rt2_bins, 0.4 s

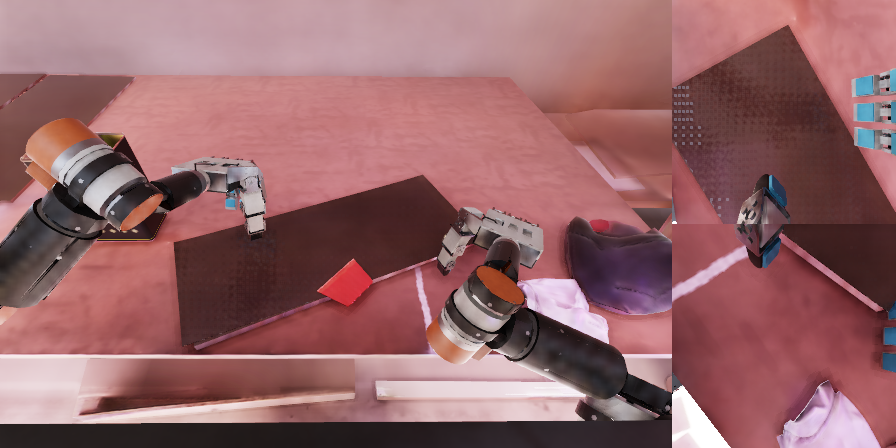R 534 -285 39, -20 22 -95, -34 90 28, 142, tips -102 -34 149, -167 -205 123, -135 -220 124, -105 -237 123. L 595 181 104, -35 2 -94, 86 39 -32, 106, tips -103 46 145, -134 170 142, -105 187 141, -75 199 139. Base. Head 0 47. Camera 128 1 603, 68 -1 -73, -1 -100 1

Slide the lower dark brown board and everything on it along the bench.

0 120 145 128 128 128 124 1 128 128 128 128 128 128 128 128 128 128 128 128 129 129 127 128 128 128 67 128 128 128 128 128 128 128 128 128 128 128 128 128 128 128 128 128
